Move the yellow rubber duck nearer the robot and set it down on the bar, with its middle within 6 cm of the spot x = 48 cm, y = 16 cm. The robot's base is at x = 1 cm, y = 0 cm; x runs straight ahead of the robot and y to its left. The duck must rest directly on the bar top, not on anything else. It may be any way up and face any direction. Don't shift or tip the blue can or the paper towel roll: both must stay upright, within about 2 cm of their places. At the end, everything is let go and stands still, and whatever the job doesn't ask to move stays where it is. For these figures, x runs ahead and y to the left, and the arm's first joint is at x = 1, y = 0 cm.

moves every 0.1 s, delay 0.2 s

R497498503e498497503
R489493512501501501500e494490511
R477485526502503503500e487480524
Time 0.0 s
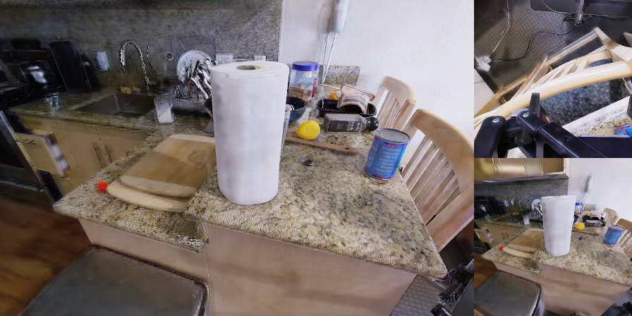C532 R643547356515598513422520440085e685482240

R460477542503504504500e478469541
R442471558503506506500e467460560
R424471571503507507500e457455577
R409476581502508508500e447455592
R397484588501508509500e439461602
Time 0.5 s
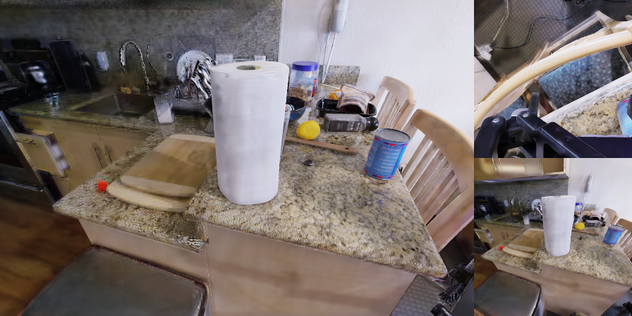C532 R632540368510598519419519444085e679476250

R421492567499506506500e451473581
R417500567498506507500e448482583
R412505568499507509500e447492583
R403508570500508511500e444500584
R401514567499507511500e443507583
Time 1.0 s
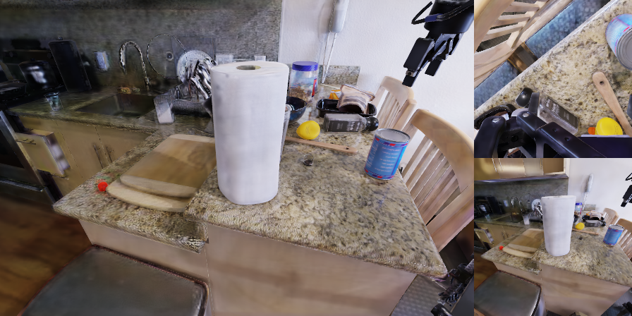C532 R603538393502598521414512450085e663466277

R408519559498507510500e446512576
R423518549498506509500e455515563
R445512536498505507500e467514546
R466503523499503505500e480509527
R481495512500502503500
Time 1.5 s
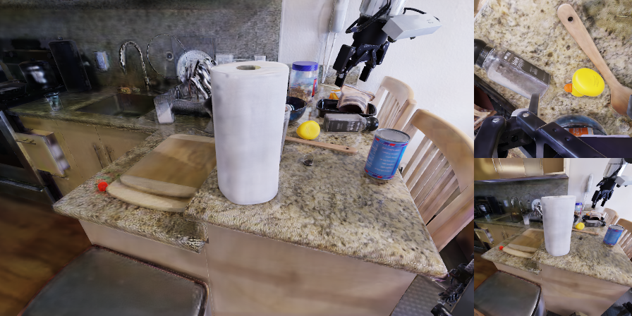C532 R574546412493598520410503456085e649467298

R489491506500502503500
R493490503
R495492502
R496494501
R497496500
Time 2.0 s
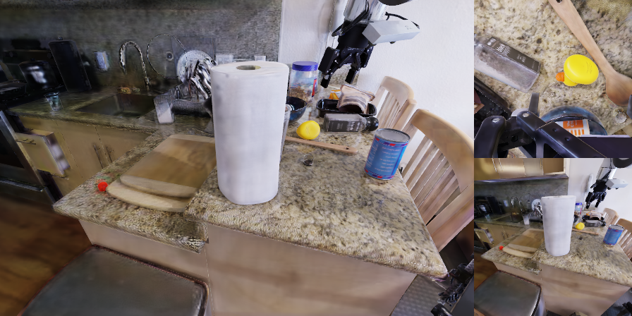C532 R571546415491597521410501457085e645469304

R498498500
hold
hold
hold
hold
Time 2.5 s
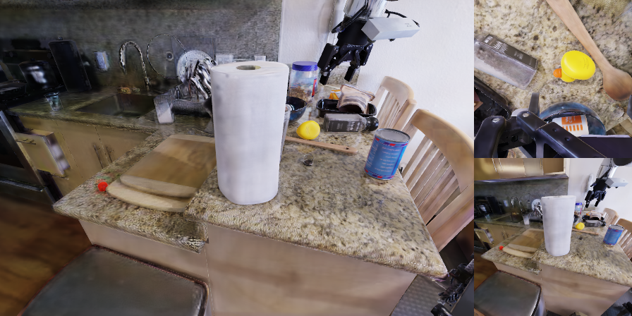C532 R570545415490597521409499458085e645469304

hold
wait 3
R499501500500501500500e499500501
R498504501499504500500e497501503
R496508503499510500500e495503506
R494514506498516501500e491505511
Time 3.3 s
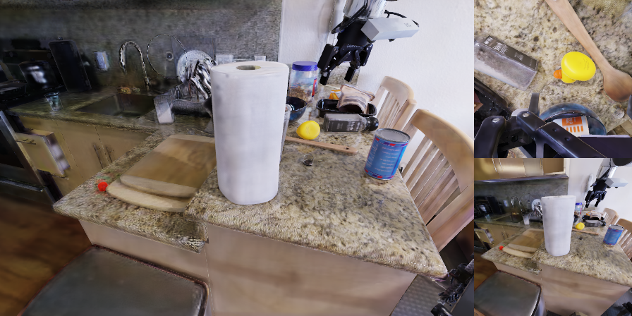C532 R570545415490597520409499459085e644470304

R493519509498521501500e488507514
R492524512498525500500e485509518
R491527514498529500500e482511520
R490530516498532500500e481513521
R490531517499533500500e480514522
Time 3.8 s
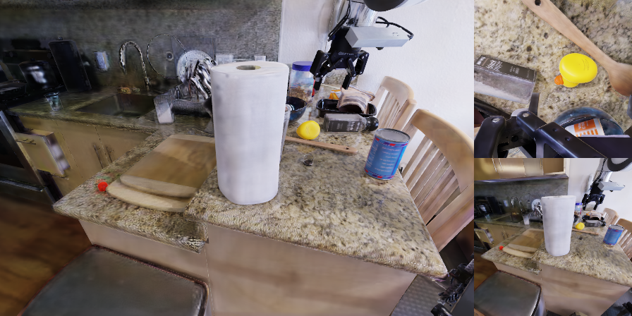C532 R567552416492598518401495484085e641472308

R491531517500534499500e479515521
R492530516501533499500e480515520
R492528515501531499500e481515518
R493526514502528499500e483514516
R495522513502524499500e485513514
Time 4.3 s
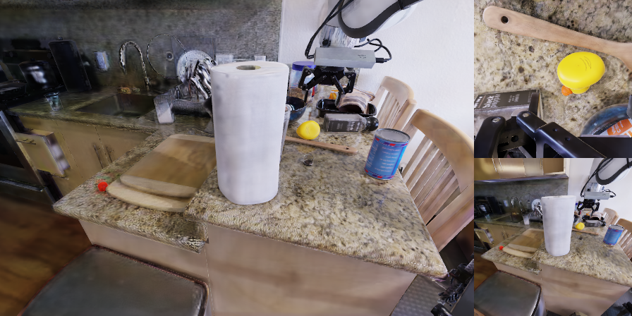C532 R563564420499599516404494527085e635476315

R497517511502519498500e488511511
R498511509502514498500e491508508
R500504507502508498500e495505504
R502500506502504498500
R503498504
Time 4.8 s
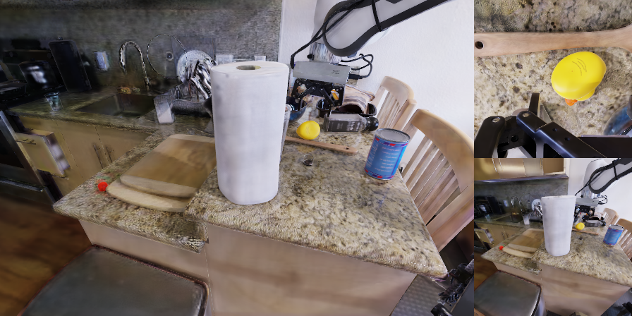C532 R560571422503599516413494549085e630480319

R504498504
R504499503
R503500502
R502500501
hold
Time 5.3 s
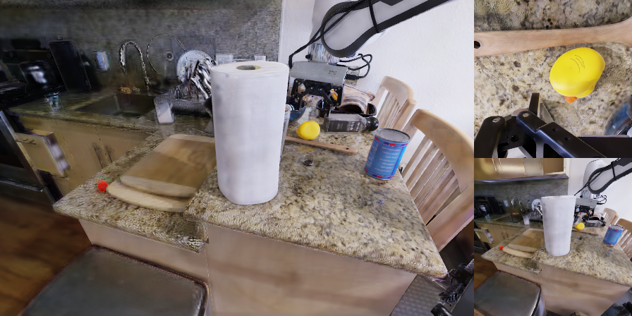C532 R561570423504598517414495550085e630480319

hold
hold
R499509501499505499500
R497518502498510497500
R496528503497514496500
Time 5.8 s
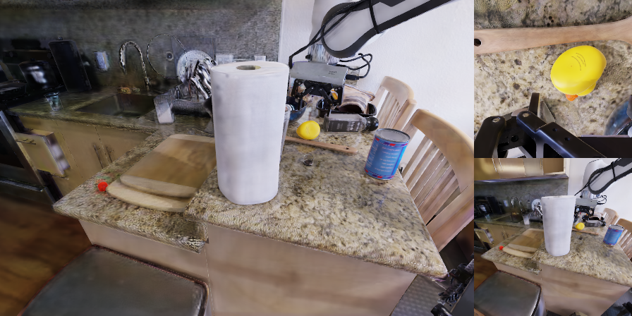C532 R561571423506598517415496552085e628482321

R495535506496516495500
R497538508497512496500
R499539510499507498500
R500534509500503499500
R501528508
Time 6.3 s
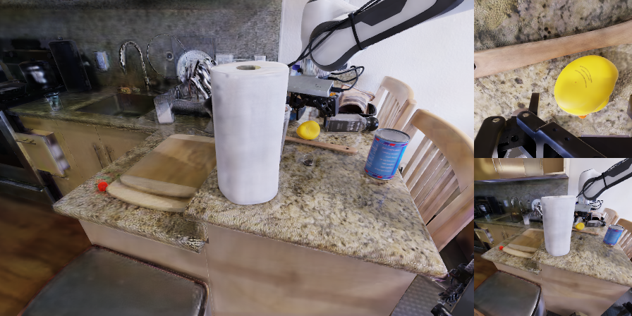C532 R561582424513598512423502564085e624486324

R499518507
R498512506
R498506505
R497504504
R497502504
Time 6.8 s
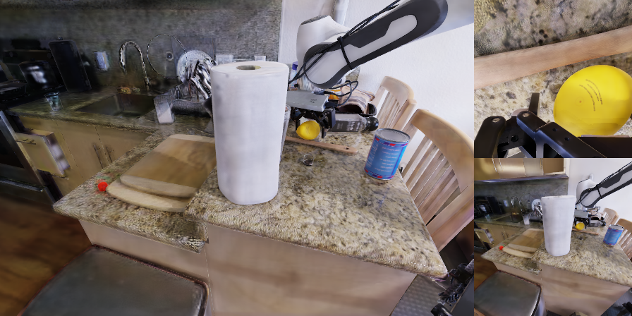C532 R562590425515598511424504565085e622490327

R497502504
R498501504
R498501504
R499502502501500502474
R500502501500500502474
R501501499500500501477
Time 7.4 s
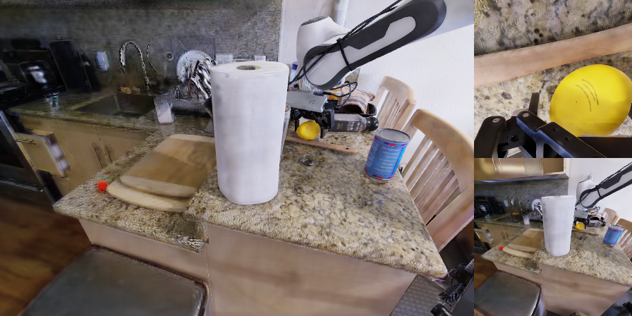C532 R562591426514598512424502564082e622490327

R501501498500500501487
R502502497
R502502497
R502502497
R502502497
R502502497
R502502497
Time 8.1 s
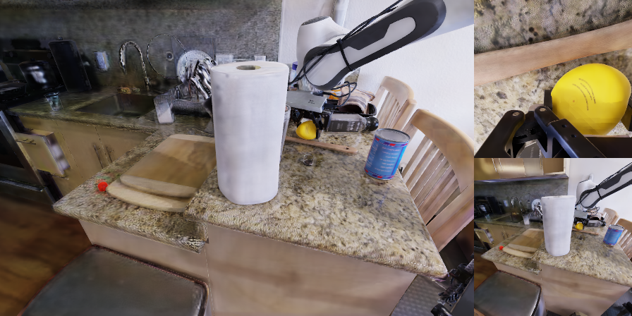C532 R561590426513598513423501564062e622490327

R502502497
R501494496498500500460
R500486495
R498466493
R495447490
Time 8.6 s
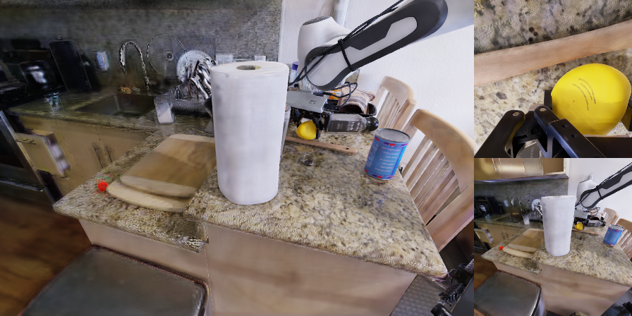C532 R561590426512598514423500564062e623489326

R494450491499500500460
R492458494499500500460
R493473497500500500460
R493484499499500500460
R493489500
